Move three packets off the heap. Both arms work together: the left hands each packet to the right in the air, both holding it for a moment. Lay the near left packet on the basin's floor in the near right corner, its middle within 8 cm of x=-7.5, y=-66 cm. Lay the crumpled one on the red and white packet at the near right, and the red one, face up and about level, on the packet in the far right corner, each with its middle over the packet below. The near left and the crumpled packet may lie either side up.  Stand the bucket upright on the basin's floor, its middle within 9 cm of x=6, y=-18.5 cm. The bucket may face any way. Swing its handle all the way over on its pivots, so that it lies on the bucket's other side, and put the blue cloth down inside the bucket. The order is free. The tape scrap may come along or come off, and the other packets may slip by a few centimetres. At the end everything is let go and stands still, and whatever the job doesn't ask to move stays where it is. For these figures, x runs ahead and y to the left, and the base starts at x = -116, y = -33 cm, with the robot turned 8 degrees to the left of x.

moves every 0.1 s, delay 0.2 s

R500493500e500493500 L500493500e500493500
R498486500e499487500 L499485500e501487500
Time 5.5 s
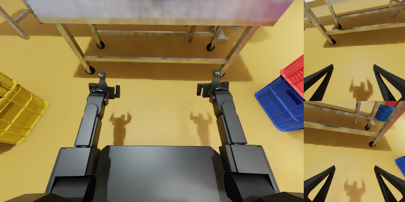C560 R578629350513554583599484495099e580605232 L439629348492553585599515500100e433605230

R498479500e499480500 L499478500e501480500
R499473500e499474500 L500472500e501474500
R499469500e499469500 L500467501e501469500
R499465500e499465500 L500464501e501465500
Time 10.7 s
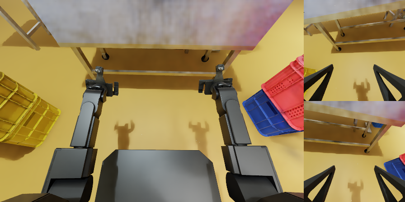C559 R576621353513555583599485495099e581604236 L437621351491554584599516501100e430604234

R501469502e492439499 L498468502e509440498
R501471503e492442499 L499471502e509443498
R501468502e492438499 L498467502e509439498
R501470502e492441499 L499470502e509442498
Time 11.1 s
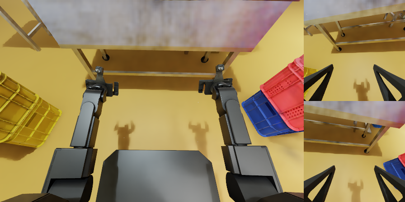C560 R578620351514554583599485494099e581603234 L439620350492554584599516499100e430603233

R501466502e492437499 L499466502e509438498
R501469502e492440499 L499469502e509441498
R501465502e492436499 L499465502e509437498
R501469502e492439499 L499469502e509440498
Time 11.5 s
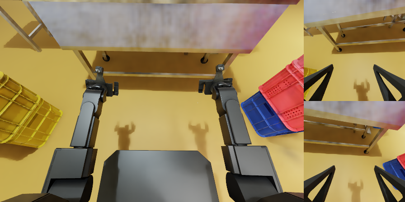C560 R579621350513555583599485495099e583604234 L440621349491554584599516500100e432604232

R501472503e492442499 L499471502e509443498
R501468503e492438499 L499468502e509439498
R501470502e492441499 L499470502e509442498
R501465502e492437499 L499465502e509438498
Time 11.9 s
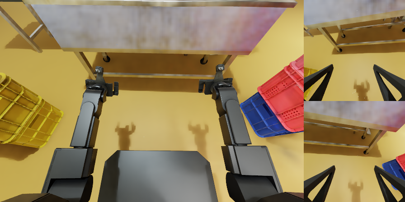C560 R578623349514554583599485493099e580606232 L439623350493554584599516499100e429606233

R501468502e492440499 L499469502e509441498
R501465502e492436499 L499465502e509437498
R501469502e492439499 L498469502e509440498
R501472503e492442499 L499471502e509443498
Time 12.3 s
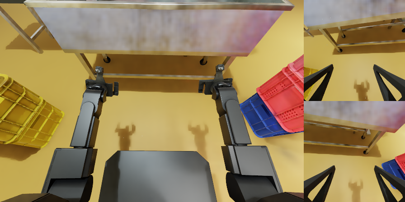C560 R576620353514555582599485494099e579603236 L437620353492554584599516499100e428603236

R501468502e492438499 L498467502e509439498
R501470502e492441499 L499470502e509442498
R501466502e492437499 L498466502e509438498
R501469502e492440499 L499469502e509441498
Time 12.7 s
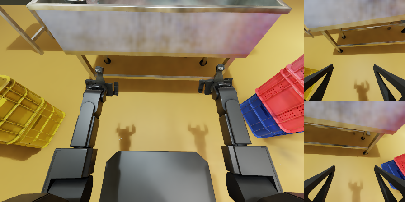C560 R577622349514554583599485494099e580605233 L438622349492554584599516499100e429605232

R501465502e492436499 L499464502e509437498
R501469502e492439499 L499468502e509440498
R501472503e492442499 L499471503e509443498
R501468502e492438499 L499467502e509439498
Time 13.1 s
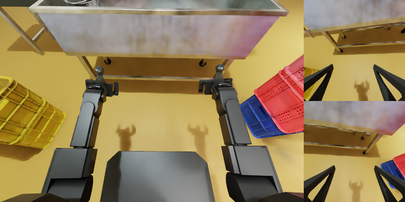C560 R579622351513555583599485495099e583605234 L440622349491554584599516500100e432605232

R501470502e492441499 L499470502e509442498
R501466502e492437499 L499466502e509438498
R501470502e492440499 L499470502e509441498
R501465502e492436499 L499464502e509437498
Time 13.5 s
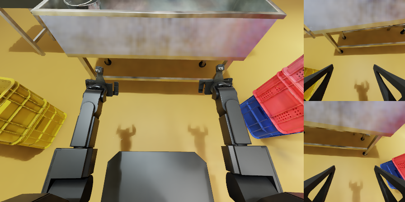C559 R573621351513554583599485495099e577605235 L434621350492554584599516500100e426605233

R501469502e492439499 L499469502e509440498
R501472503e492442499 L499471502e509443498
R501468503e492438499 L499467502e509439498
R501470502e492441499 L499470502e509442498
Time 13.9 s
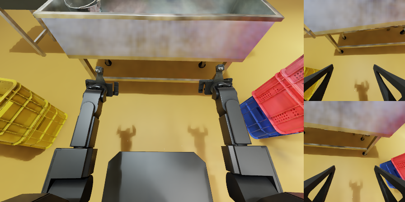C561 R577621348513554583599485495099e581605232 L438621347491554584599516500100e430605230

R501466502e492437499 L499466502e509438498
R501469502e492440499 L499469502e509441498
R501465502e492436499 L499465502e509437498
R501469502e492439499 L499469502e509440498
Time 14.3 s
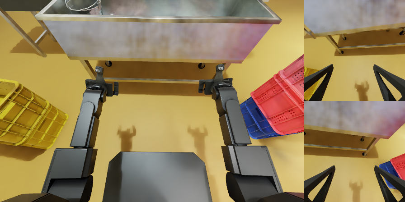C560 R576623350513554583599485495099e581607233 L437623348491554584599516500100e429607231

R501472503e492442499 L499471502e509443498
R501468503e492438499 L499468502e509439498
R501470502e492441499 L499470502e509442498
R501465502e492437499 L499465502e509438498
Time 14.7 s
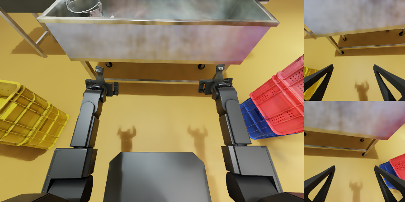C561 R574619348513554583599485494099e578603231 L436619347492554584599516500100e427603230

R501469502e492440499 L499469502e509441498
R501465502e492436499 L499465502e509437498
R501469502e492439499 L499469502e509440498
R501472503e492442499 L499471502e509443498
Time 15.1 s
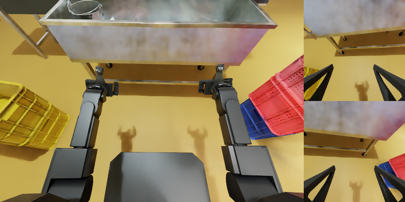C560 R577622351513555583599485495099e581606234 L438622349491554584599516500100e430606232

R501468502e492438499 L499468502e509439498
R501470502e492441499 L499470502e509442498
R501466502e492437499 L499466502e509438498
R501469502e492440499 L499469502e509441498
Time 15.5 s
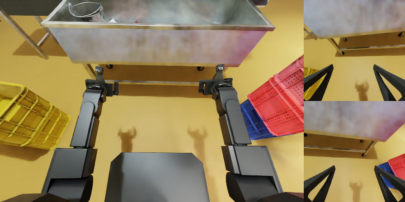C560 R579621352514554583599485494099e582605235 L440621352492553584599516499100e431605235

R501465502e492436499 L499465502e509437498
R501469502e492439499 L499469502e509440498
R501472503e492442499 L499471502e509443498
R501468503e492438499 L499468502e509439498
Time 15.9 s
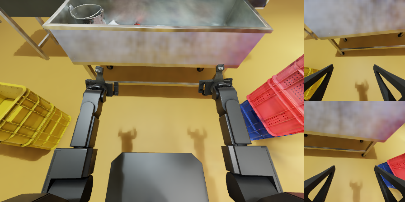C560 R577624351513555583599485494099e580607235 L438624350492554584599516500100e429607233

R501470502e492441499 L499470502e509442498
R501466502e492437499 L499465502e509438498
R501469502e492440499 L499469502e509441498
R501465502e492436499 L499465502e509437498
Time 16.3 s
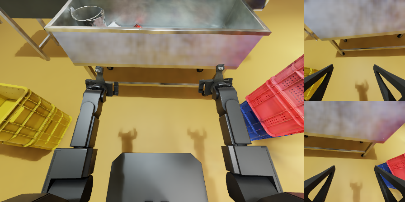C560 R577620350513554583599485495099e581604233 L438621348491554584599516500100e430604232

R501469502e492439499 L499469502e509440498
R501472503e492442499 L499471502e509443498
R501468503e492438499 L499468502e509439498
R501470502e492441499 L499470502e509442498
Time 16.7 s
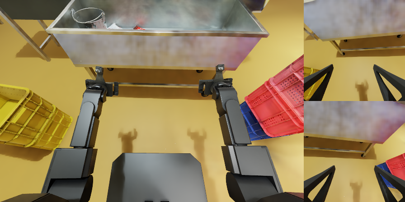C560 R577619348513554583599485495099e581602232 L438619347491554584599516500100e430602230

R501466502e492437499 L499466502e509438498
R501469502e492440499 L499469502e509441498
R501471502e492442499 L499471502e509443498
R501475502e492445499 L499475502e509446498
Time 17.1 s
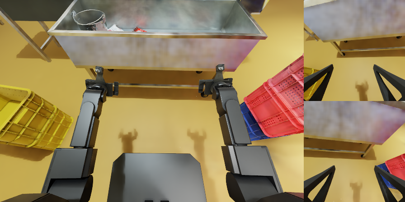C560 R578619352513555583599485495099e582603235 L439619351491554584599516500100e431603234

R501477502e492448499 L499476502e509449498
R501481501e492451499 L499480501e509452498
R500482500e492454499 L499481500e508455498
R500481501e492457499 L500482500e508457498
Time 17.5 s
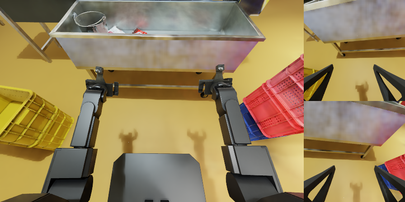C561 R574619349513553583599485495099e578602232 L435619348492553585599516500100e427602231

R500481501e493460499 L500482500e508460498
R500482500e494463499 L500483500e507463498
R500482500e494466499 L500483500e506466498
R499483500e494469499 L500483499e504468499
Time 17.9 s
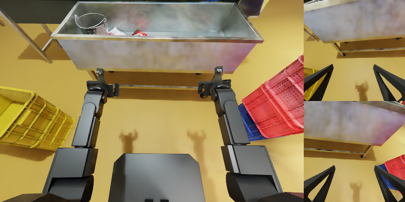C560 R578629348513554583599484495099e581609231 L439629348492553584599515500100e431609230

R499484500e494472499 L500483499e504471499
R498483499e496474499 L500482500e503474499
R500482499e498477499 L500483500e502477500
R500482500e499479500 L500483500e501479500
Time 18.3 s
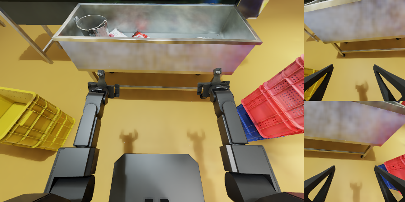C560 R577627353513554583599484495099e579604236 L437627353492553584599515500100e431604235

R500484501e499482500 L500484500e500482499
R500487500e499485500 L500487500e500485500
R500490500e499488500 L500490500e500488500
R500493500 L500493500
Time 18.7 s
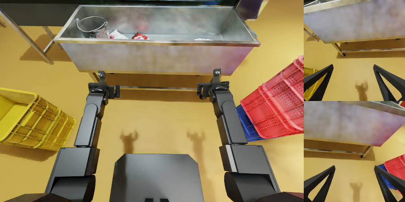C560 R579630350514554583599484494099e580607233 L439630350492553584599515499100e432608233

R500495501 L501495501
R500498501 L500497500
R500498501 L500498500
L500498500
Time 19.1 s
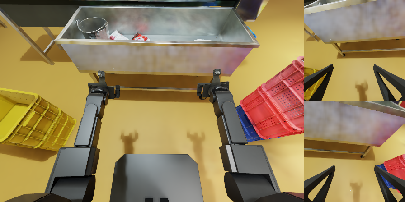C560 R579625351513555583599484495099e581602234 L440625350492553584599515500100e433602232

L500497501
L500498500
L500498500
L500498500
L500498501
L500498500
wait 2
L500498501
R501485492493499500491 L499485493493503501460
R502472484486498501491 L497472485485506502460
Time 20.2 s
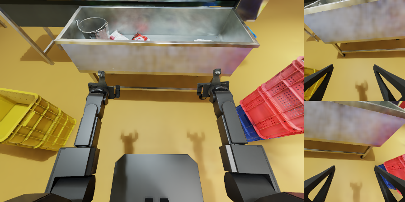C560 R579625351513554583599484495099e582602234 L440625350492553584599515500100e432601233

R504453484488498501494 L493453486487507503466
R511449485488498499500 L492450487488507504486
R511449487489498499500 L494451490489507503500
R510449488489498499500 L493452489488507503500
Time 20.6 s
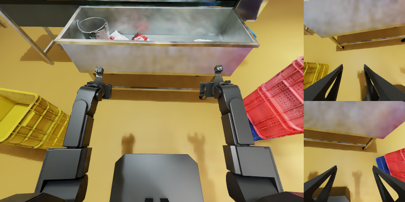C560 R578619343509573567599487501090e583601235 L440618342497572569598516488051e427600234

R508452486488497500500 L491454488487507503500
R509453486488498500500 L492453489488507503500
R510454486488498499500 L491454488487507504500e400419536
R517458479484493490500 L491457486486509506500e382381543
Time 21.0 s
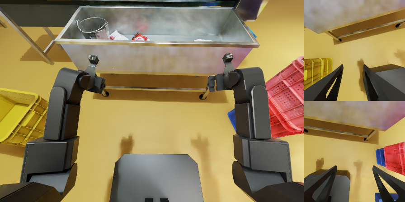C560 R578604336502587550600495505090e593594242 L438604336502586550596512475050e415591242

R512459474481493493500e592359550 L480460480483510513500e403369542
R510460472480494494500e556373540 L485459482485510511500
R514459474482495494500 L499463482484510505500
R513460478485496495500 L496465482484509505500e483411523
